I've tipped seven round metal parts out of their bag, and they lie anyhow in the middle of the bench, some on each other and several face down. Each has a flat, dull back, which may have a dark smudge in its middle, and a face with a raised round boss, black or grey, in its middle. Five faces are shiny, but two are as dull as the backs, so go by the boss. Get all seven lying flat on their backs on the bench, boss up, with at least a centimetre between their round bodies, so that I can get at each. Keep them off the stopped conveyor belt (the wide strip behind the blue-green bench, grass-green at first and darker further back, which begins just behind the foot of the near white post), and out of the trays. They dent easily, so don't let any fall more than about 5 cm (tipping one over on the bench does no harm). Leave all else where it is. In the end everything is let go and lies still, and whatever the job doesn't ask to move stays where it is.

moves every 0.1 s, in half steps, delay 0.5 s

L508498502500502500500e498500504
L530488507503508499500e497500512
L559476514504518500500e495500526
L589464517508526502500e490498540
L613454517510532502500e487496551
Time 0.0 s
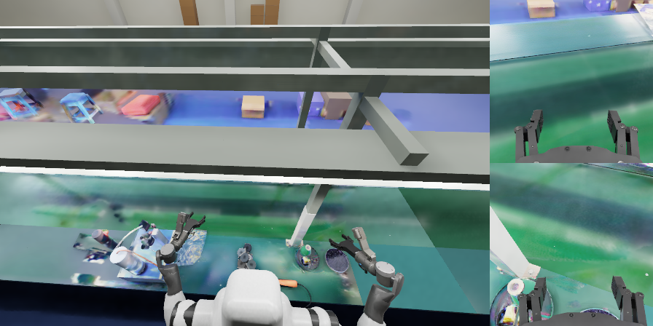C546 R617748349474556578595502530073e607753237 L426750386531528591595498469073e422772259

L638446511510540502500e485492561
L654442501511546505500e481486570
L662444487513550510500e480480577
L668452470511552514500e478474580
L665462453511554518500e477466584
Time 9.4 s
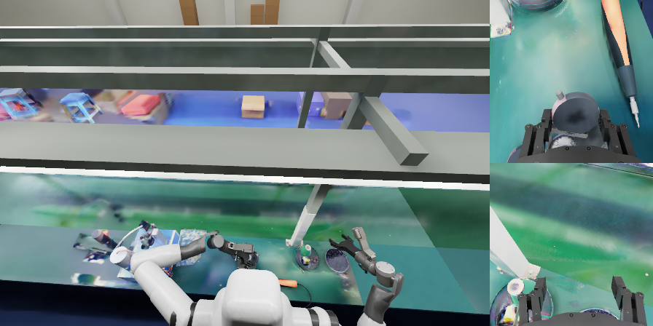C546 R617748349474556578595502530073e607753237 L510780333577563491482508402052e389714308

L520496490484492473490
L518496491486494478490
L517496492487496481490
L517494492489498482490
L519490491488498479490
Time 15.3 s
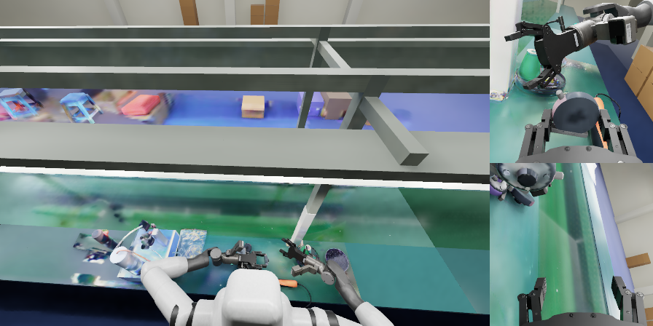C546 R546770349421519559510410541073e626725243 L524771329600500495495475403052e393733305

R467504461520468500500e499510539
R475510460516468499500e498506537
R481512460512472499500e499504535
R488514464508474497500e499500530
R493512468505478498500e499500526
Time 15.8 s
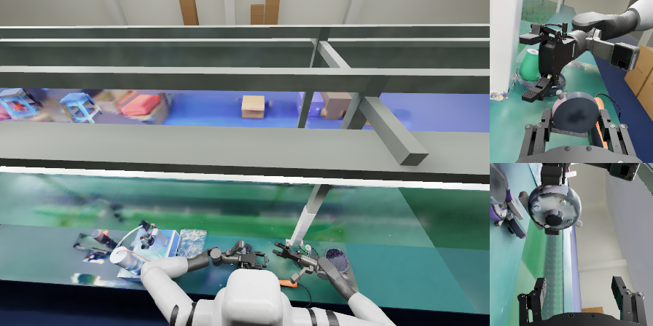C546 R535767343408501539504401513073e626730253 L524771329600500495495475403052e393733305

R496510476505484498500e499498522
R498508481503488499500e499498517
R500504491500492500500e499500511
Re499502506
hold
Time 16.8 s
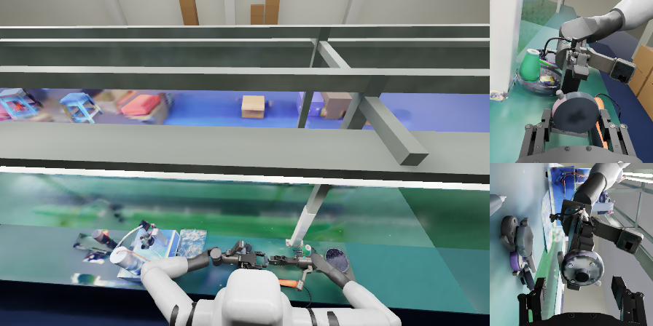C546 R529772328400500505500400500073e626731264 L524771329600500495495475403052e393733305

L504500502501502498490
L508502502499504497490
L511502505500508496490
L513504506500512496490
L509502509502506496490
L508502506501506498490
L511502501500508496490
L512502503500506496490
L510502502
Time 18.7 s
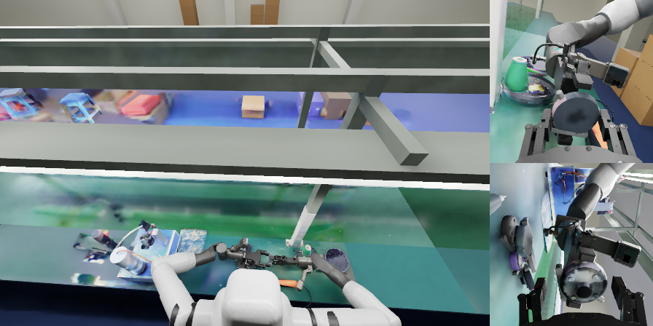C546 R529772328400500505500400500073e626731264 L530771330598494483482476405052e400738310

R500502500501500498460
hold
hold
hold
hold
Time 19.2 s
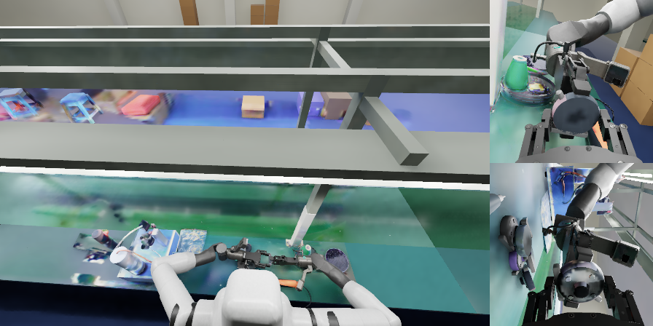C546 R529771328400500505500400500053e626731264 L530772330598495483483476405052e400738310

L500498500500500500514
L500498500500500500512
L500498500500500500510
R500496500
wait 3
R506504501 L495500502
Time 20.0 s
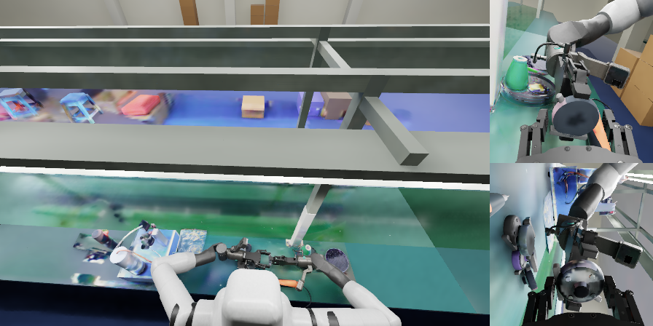C546 R529772328400501505499400500053e626731264 L530772330598494484483476405062e400738310

R511508501 L488502501
R516518503499504488490 L481502502
R520522505497508479490 L477500502
R519518507498512471490 L477502502504500506500
R517516510501514465490 L478504501509502513500
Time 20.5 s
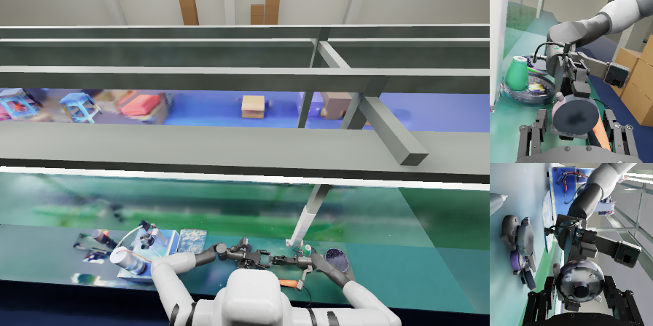C546 R529772328400500505500400499053e626730264 L530771330598494484483476405063e400737310

R516512508502512463490 L481504502515504520500
R515512507502510463490 L484504501520506524500
R513510510503508464490 L486502502521508525500
R512508512503508464490 L487502500520508524500
R512506512502506461490 L487502500520508524500
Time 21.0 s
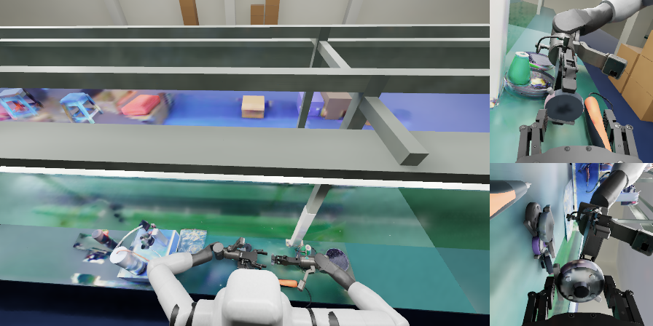C546 R533776330402518512483402502053e628723261 L525772330599498483483477404063e397735309

R511506510502504461490 L487502500519510526500
R511506514502502463490 L488502501519510526500
R511506514502500463490 L488502501520512524500
R509504515502498463490 L489502499520514524500
R509504515499498464490 L489502499519514526500
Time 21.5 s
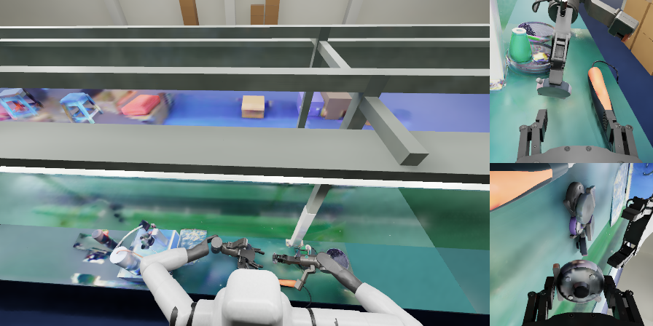C546 R538781333416550521450413504053e631712258 L521774330595524479481490402063e393726309

R509504515497496463490 L490502498519514526500
R507506514494494464490 L492502498518516524500
R504508515492494465490 L492502498516516523500
R507512514490496465490 L492504498517516525500
R507512514489496466490 L490504498515516525500
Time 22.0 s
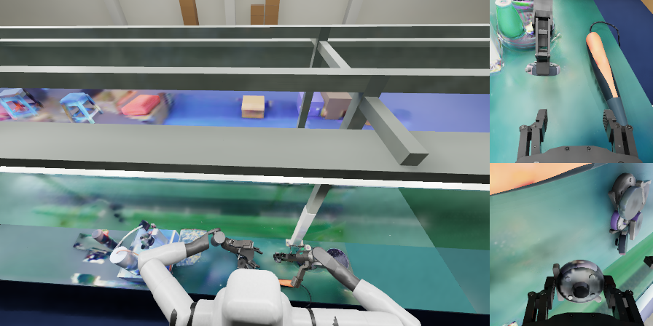C546 R542784335439576522423437506053e630715262 L517776331584550476472501404063e393718312

R507514514487494465490e470500588 L492504498513518524500
R508516512488496468490e479446598 L492506498511516523500
R512516512488498468490 L493504501510514520500
R512510508492498479490 L495502502508508512500
R507508508496498485490 L495504502508510512500
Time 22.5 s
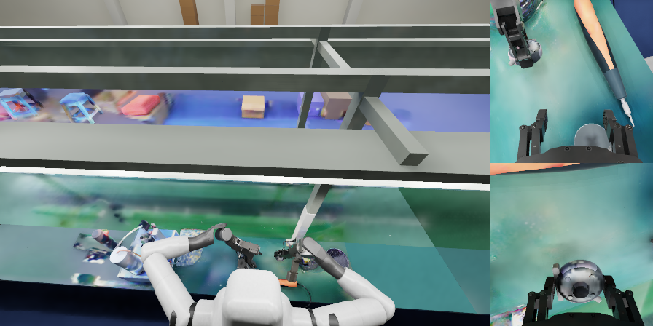C546 R546787338469594513406468507053e625726277 L514777331566571476458508409063e397711318

R506510505495500487490 L491506500509514519500
R506510505494498484490 L491506500510514522505
R507510503494500484490e477458540 L490506502509514519505e535482520
R505510504498500490490 L490506502509514519500e535482519
R505510504 L493504501509514519500
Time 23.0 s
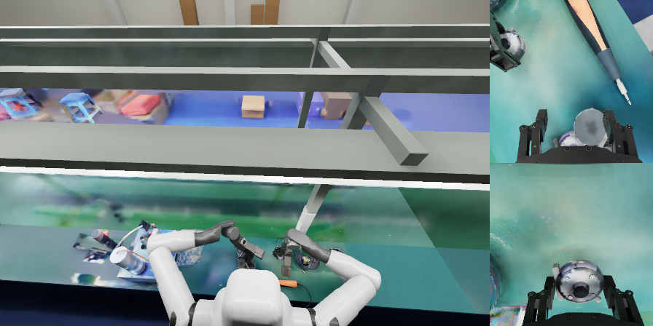C546 R547791339491600502401491507053e619718296 L512778330550583476446508416063e404705324

R503510503 L493504501507516519500
R501512503e495470511 L492506503505514518500
R500510500e494460513 L494504504503508512500
R507504503 L495504502504506511500
R504506502 L492504503505508513500e534464507
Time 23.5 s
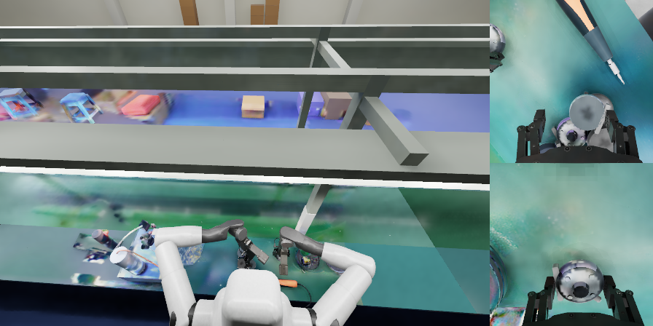C546 R548793340501600498400501507053e615711304 L510780330531592478435504424067e412700329

R501506503 L493504501503508512500e534460507
R501508503e490466513 L493504506505510513500
R500510500e489460515 L492504503503510512500
R507506503 L495504502502508510500
R504508502 L493504501502508510500e532468502
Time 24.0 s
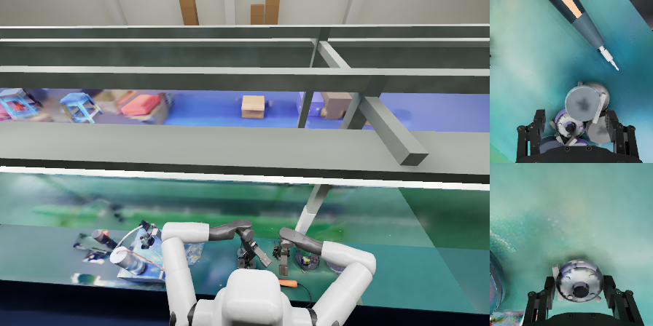C546 R548795340501600498400501507053e614706306 L508781330517596479428498431067e420695332

R501508503 L493504501503508512500e540460499
R501508503e489476510 L492502507506506511500
R502508501e488470512 L492502503502506510500
R505506504 L492504503501508512500
R503506503500500500514 L497504503501506507500e528472496
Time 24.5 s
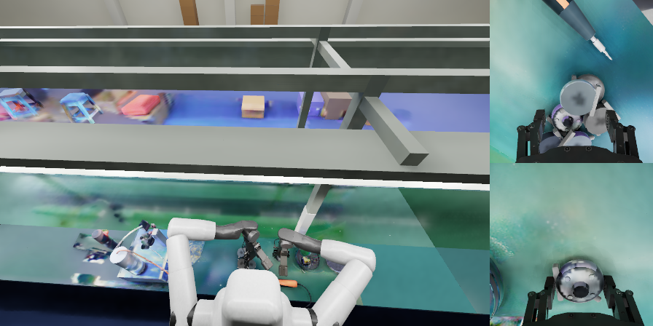C546 R548797340501600498400501507053e613702308 L506782330506598480423492437067e428689334

R501502503500500500513 Le519470493
R504502502501500498511e494486504 L497500507
Re494486504
hold
hold
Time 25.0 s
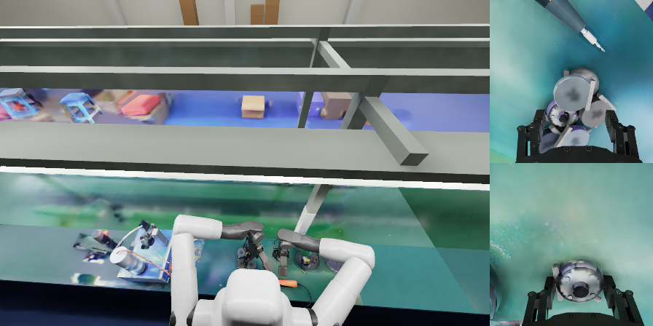C546 R548799340500600498400500507054e611699309 L505782330496598482420486442067e435683334

hold
hold
hold
hold
hold
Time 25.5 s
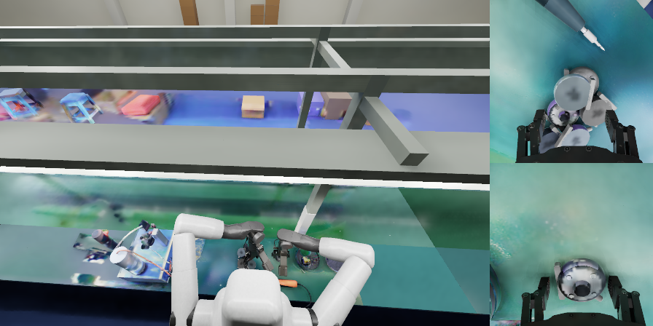C546 R548799340501600499400501507065e611697309 L505782331495598483420486442067e437680333

hold
L499506497505500498500
L500510496511500496500
L494512493513500495500
L494512493513500495500
L495512491512502497500e497492497
L497514492512502497500e501494498
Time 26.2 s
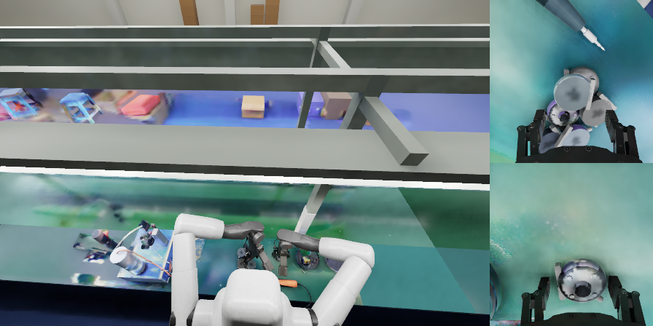C546 R548799340501600499400501507065e610697310 L505783331496599484420487442067e437680333

L496514494507502499500
L495514496
L499516497
L500516496
L499516497
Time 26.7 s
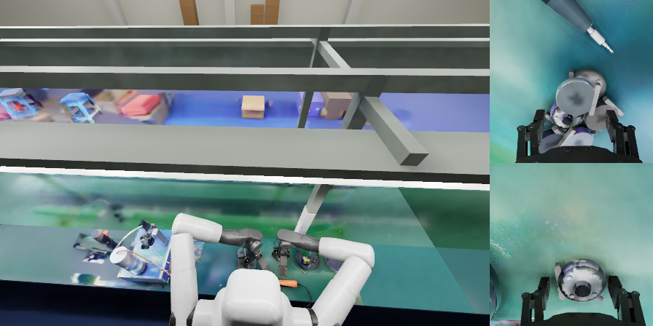C546 R548799340501600499400501507065e610697310 L505786330500600495419497441067e435679332

L498516499
L501516498
L501516498
L499518497
L498516499
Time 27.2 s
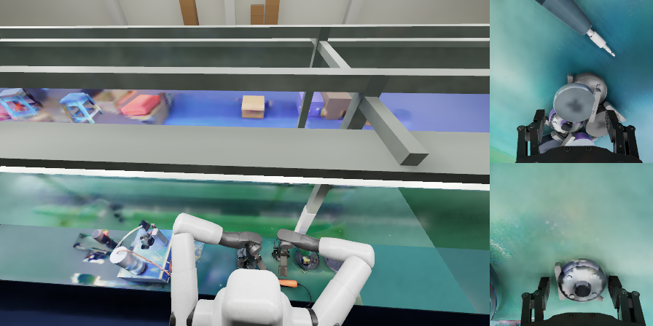C546 R548799340501600499400501507065e610697310 L504789329500600497419499442067e436680333

L498508499
hold
hold
hold
R498488499 L501502498500500500460
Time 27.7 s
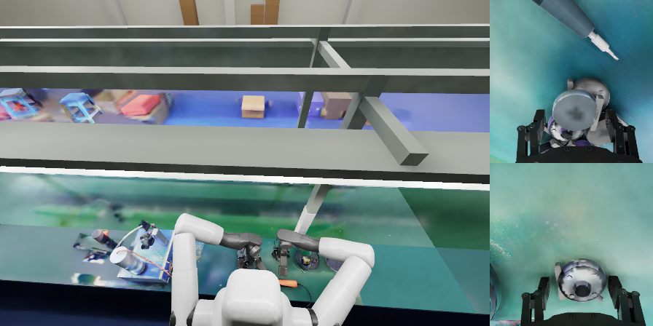C546 R548799340501600499400501507065e610697310 L504793329500600497419499442067e437682334

R498476499 L501502498500500500460
R500470500 L501500498500500500460
R502476501 L500500500500500500460
R496478498505498513500e522478472 L500500500500500500460
R493476497511496525500e541484449 L500500500500500500460
R497478492512496526500
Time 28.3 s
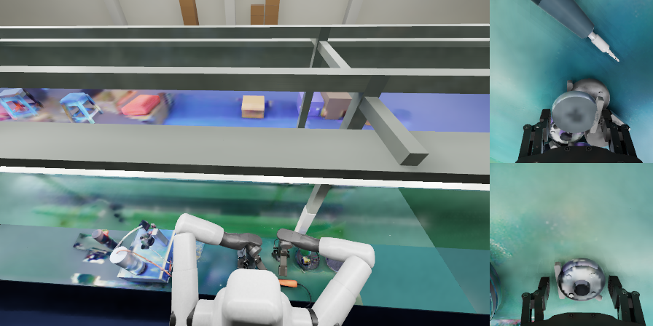C546 R548798340501600498400501507065e611696309 L504793329500600497419498442054e437683334

R492480488512498526500
R492484488510498522500 L500488500501498498490
R494490489507498519500 L501476498500498496490
R495492491506500516500 L502468501501498494490
R497494492506500511500 L501474503
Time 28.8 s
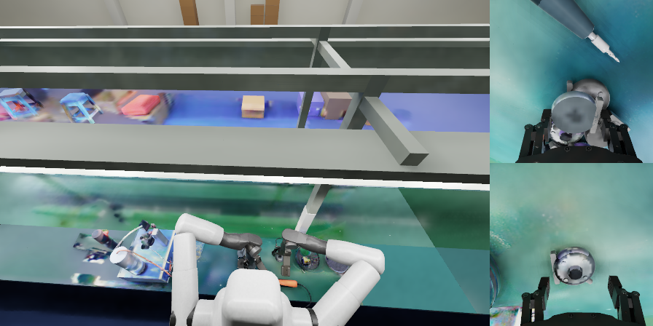C546 R547792340489599504401489505065e616693302 L504793329500600497419498442053e437683334

R493492490508498517500 L504478502499494484490
R489490486509498524500 L507476499496488470490
R490490484507500528500 L508478497494484464490
R490490484507500528500 L511480494493484464490
R491492485507500528500 L513484495493484464490
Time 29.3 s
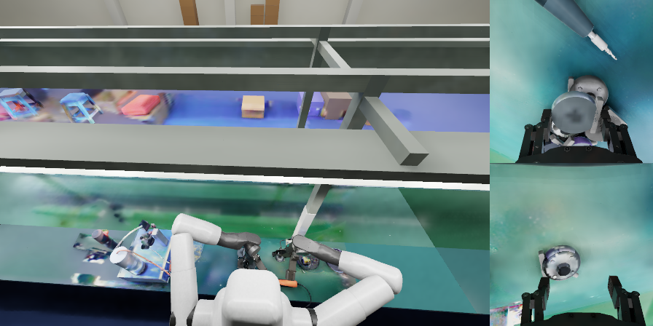C546 R545788339472595512404472501065e624696289 L504789329503600498420501441053e433682332

R491492482507500528500 L515486496493486464490
R491492482506500529500 L514488493490486465490
R489492482504498528500 L515488496490486465490
R492496483503498528500 L515490496490486465490
R493494486503498528500 L515494496487486465490
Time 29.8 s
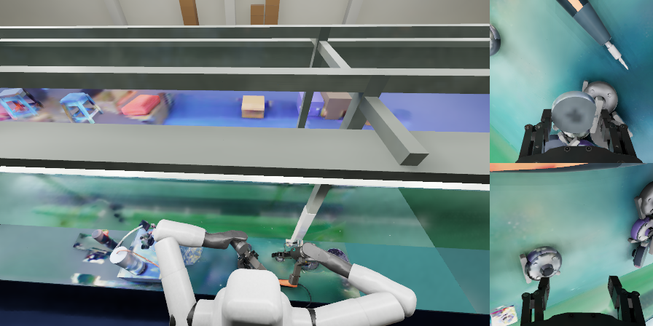C546 R542785337451585520413451496065e630700275 L507784330530595497430520432053e415686328

R493494486503498528505 L513496495487488465490
R492494488503496528505 L514496498487488465490e462550467
R494496489501496527500 L513496500485488465490e468548470
R494496489501494527500 L515494500485488465490
R492494488501492527500 L513496501485490466490
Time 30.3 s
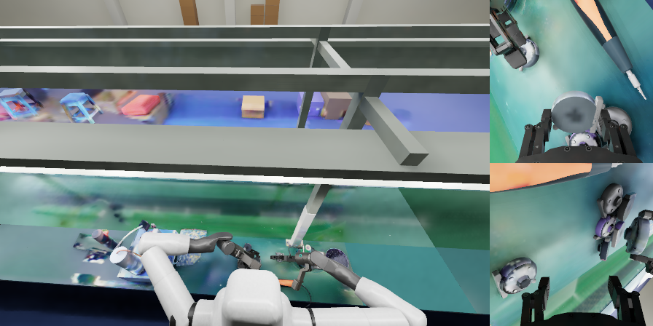C546 R538781333430567523430430490065e631704263 L512780329560580496448535422053e399696319

R492494488501492527500 L512496499485492466490
R493496490502492525500 L511496501485492471490
R493496490501492522500 L509498500487494476490
R494500493500494515500 L505498503492496483490
R494498493501494518500 L508494502490496478490
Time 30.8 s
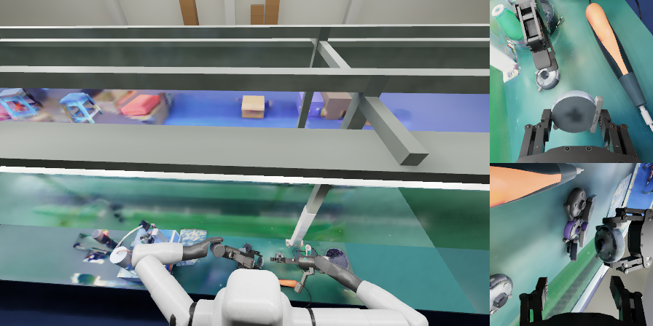C546 R534778330413545521452414484069e631705262 L517777329583555494468539414053e391707313

R491490491502490523500e495520526 L513486500486494467490
R490490493502488523500e494524532 L513488500483494466490
R490484498503490526500 L513488500483496466490
R489484499503492521500 L513484501485498471490
R489486499503494517500 L513482500489498477490
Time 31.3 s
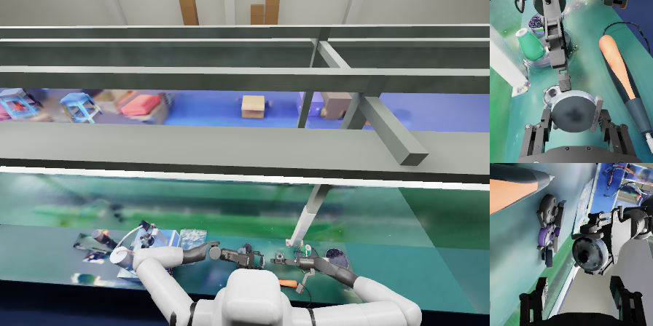C546 R532775328404524515473406479069e631706269 L520775329594533494482536409053e391714311

R493492501503496508500 L509488500494500489490
hold
hold
hold
hold
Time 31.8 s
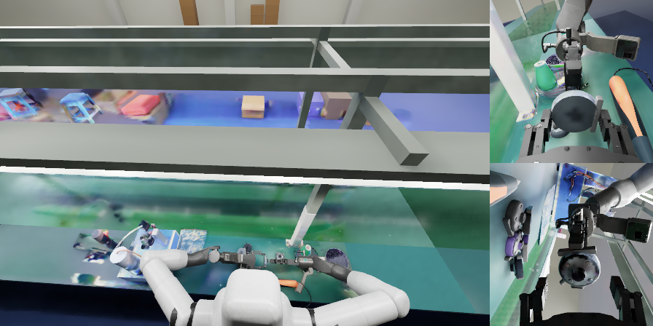C546 R529770327400503506496403474069e629710277 L523771329600504495494527404053e394722312

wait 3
L503500499
L508500497
L512502497
L514502493
L510502493
L511502496
L513502495
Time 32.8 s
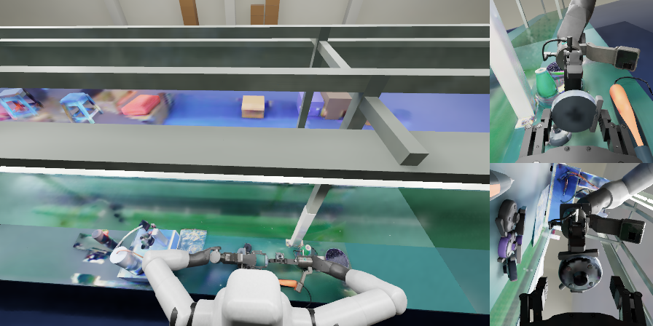C546 R528769327400501505498404473069e628711279 L524770329600500495495525403053e395724313

L511502496
L510502498
L512502499
L507502499
L503504499
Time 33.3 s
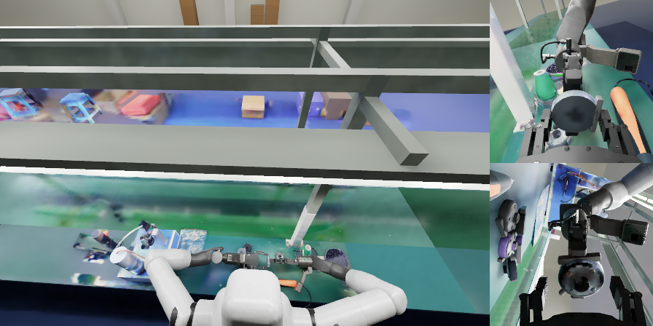C546 R528769327400501505498404473069e628711279 L527770328600500495495526403053e397725314

hold
hold
hold
R500500500500500500460
R500500500500500500460
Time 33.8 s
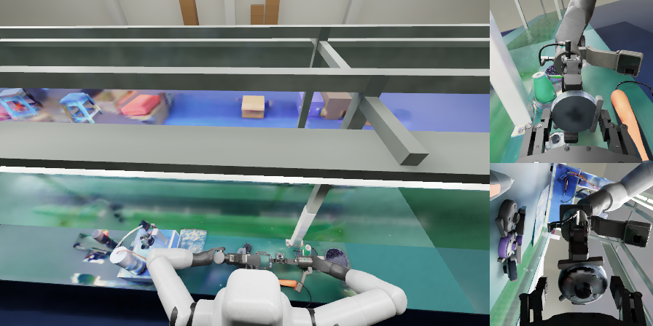C546 R528769327400501505498404473069e628711279 L529770328600500494495526403053e398726315

R500500500500500500460
R500500500500500500460
R500500500500500500460
R500500500500500500460
hold
hold
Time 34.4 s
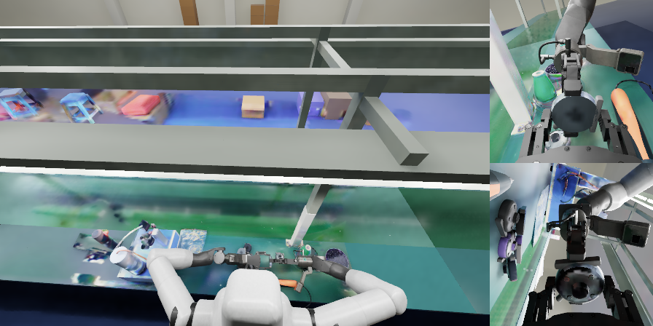C546 R528769327400501505498404473052e628711279 L529770328600501495495525403053e398726315

hold
hold
L501498498500500500514
L501498498500500500512
L500498500500500500510
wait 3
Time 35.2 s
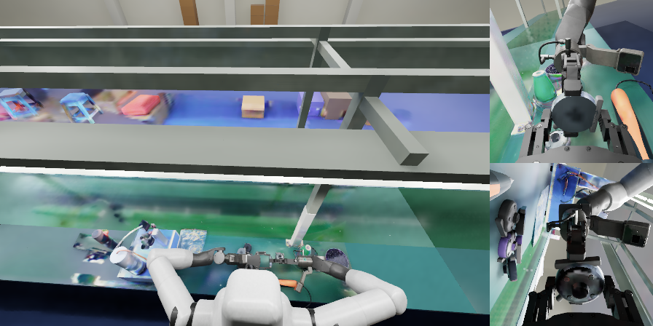C546 R528769327400501505498404473052e628711279 L529770328600501495495525403053e398726315

hold
R504504500 L493502501
R509508500 L486502502
R512516503498502490490 L478500501
R512522508497504479490 L471502500
R507518514499506469490 L471504500506500507500
R500514515501506465490 L473506501511502514500
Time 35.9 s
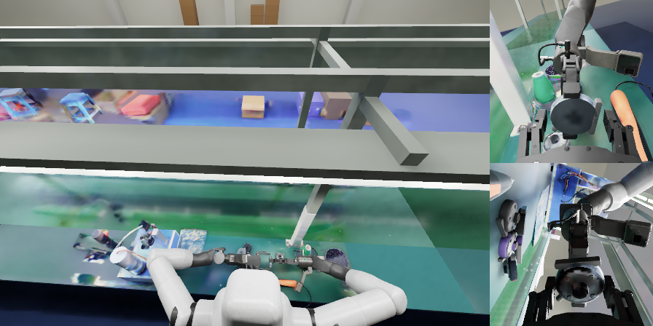C546 R528770327400501505498404473052e628711278 L529770327600500495495525403064e398726315

R494506517501506465490 L472504503518504519500
R494506517501506465490 L472506503520506523500
R495504515501504465490 L474506503520506524500
R493506515501504465490 L474506503521506525500
R492504516501502465490 L474506503523510526500
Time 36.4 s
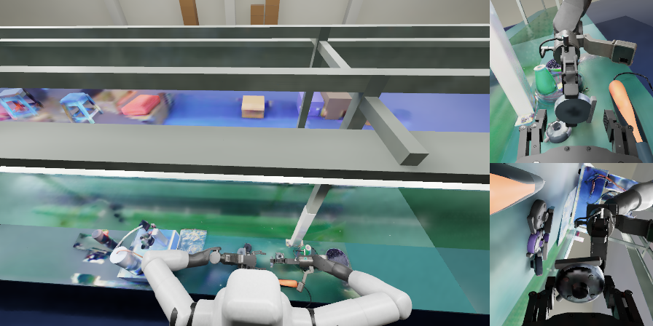C546 R531776329402520508479405476052e629709275 L523771328600504495494528404064e394723312

R491504514501500465490 L474506503522512528500
R491504514501500465490 L473506505522512528500
R490506511499498464490 L474506503522512528500
R490506513499496464490 L476508504522514528500
R491506514499496464490e481492560 L476506504522516528500
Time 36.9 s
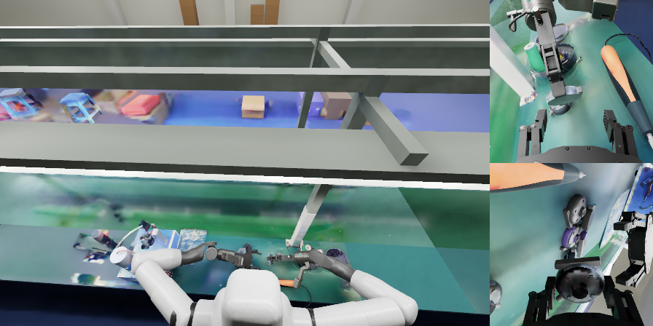C546 R530780333415552512447418480052e630705272 L516774329596528492481542411064e389714309

R493508515499498464490e474492565 L476506504522518528500
R490508511497498463490 L479506503521520527500
R490510511495496463490 L479508503520520529500
R493510515494496464490 L479508503520520529500
R497514516494496464490 L479506503518522528500e518484519
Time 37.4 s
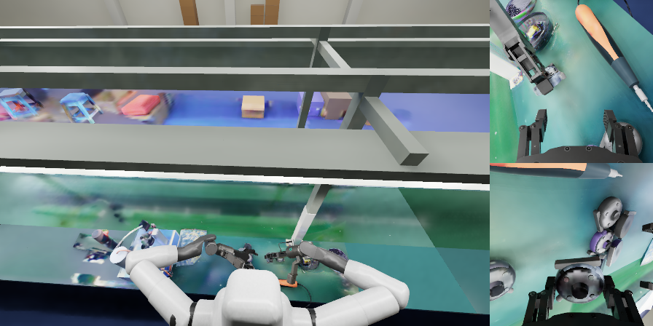C546 R529784336438578510422440481052e627702283 L509777330584554490458550424064e387706308

R497514516494498464490 L479508503514522526500e519486522
R499508511497498479490 L489504504509514513500
R500508509497498483490 L489504506509512513500
R503514508495500478490 L483508503509514519500
R498510508496500480490 L487506505508514517500
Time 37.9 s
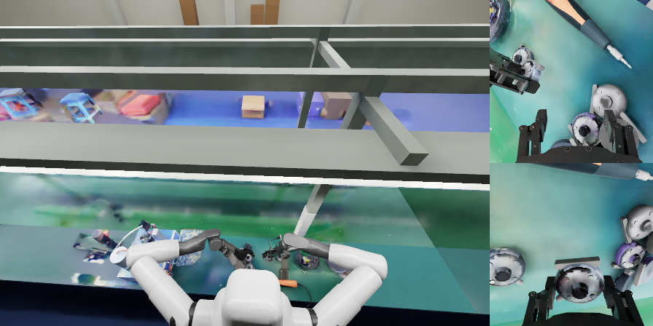C546 R528787338467594504407469482052e617698302 L502780331564576488433547443064e390700311

R501508507497500483490 L489504504506510511500
R502508505498500486490 L490504502505508509500
R500510504497500488490 L490506502504510511500
R502510505497500488490 L490506502504510511500
R501510503499500493490e474484514 L490506502504508511500
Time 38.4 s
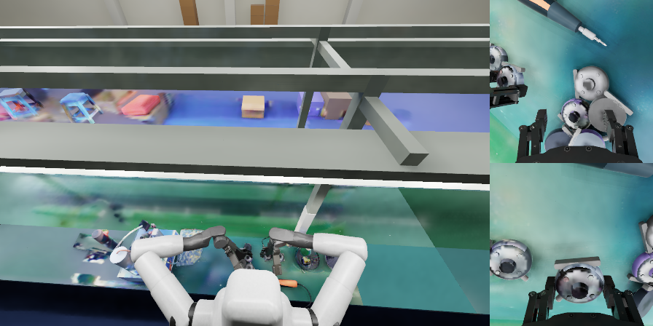C546 R528791340488599499402488482052e604694315 L498782331548587487418539458064e394697315

R502512501e483482508 L488506501504508511500
R505510504 L489504504505508509500
R503508503 L491504505503508508500
R501504503 L495504502502506505500
R500506500 L495504502502506505500
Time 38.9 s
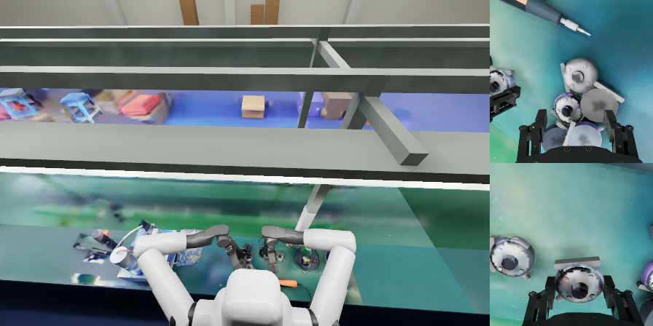C546 R528793341500600496402499482052e596693321 L495783332539591487412532466064e397695318

R500508500 L491504500501506507500
R501508498e492492503 L493504501502504505500
R500508500e492492503 L493504501502506505500
R503506503 L491504500501506507500
R501506503 L495504502502504505500
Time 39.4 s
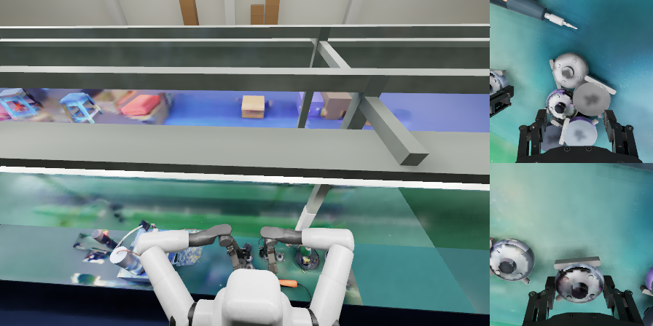C546 R528795341500600496402500482052e594691322 L493784332532594487408527472064e400693320

R500508500 L495504502502506505500
R500510500 L490504502501506507500
R502508501 L492504503502504505500
R503506499 L495504502502504505500
R500508500 L493504501502506505500
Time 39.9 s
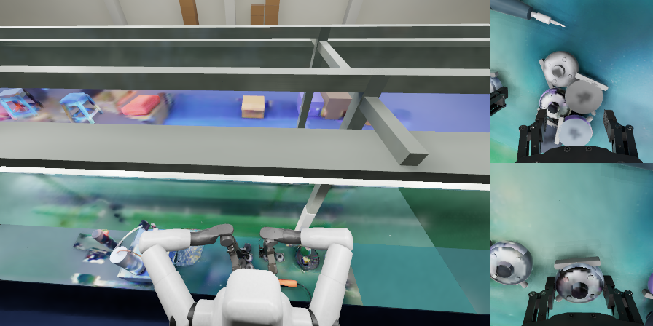C546 R528797341500600496402500482052e592691322 L491785333526596487405523477064e402692321

R500506500500502500515 L495502502
R500504500500502500515
R500502500500500500512
Le505490503
Le505490503
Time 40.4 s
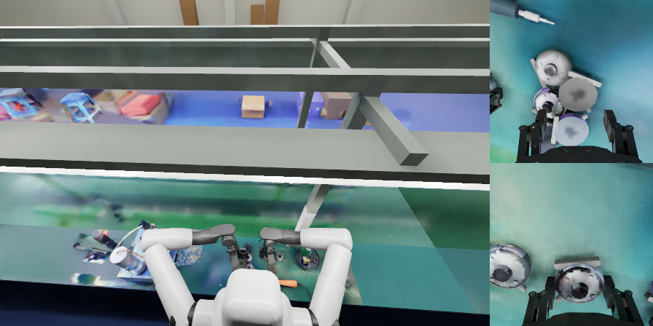C546 R528798341500600496402500482052e592692322 L489786333521597488404518481064e403691322

hold
hold
hold
L503506499
L503512497
